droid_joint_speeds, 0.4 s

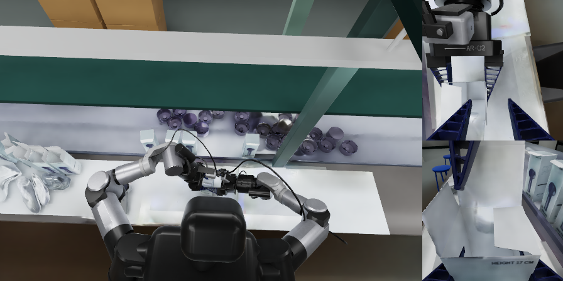R joints -49 -55 71 -87 14 -33 -27, 369 5 137, 13 96 -26, 99 -13 0, 68. L joints -68 52 -49 -111 91 76 117, 326 8 227, -6 -49 -87, -99 13 0, 47. Camera -16 -16 1304, 47 1 -89, 4 -100 1

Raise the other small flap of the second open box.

[0.00, 0.00, 0.00, 0.00, 0.00, 0.00, 0.00, 0.38, -0.13, -0.25, -0.01, 0.65, 0.02, 0.08, 0.40, 0.55]
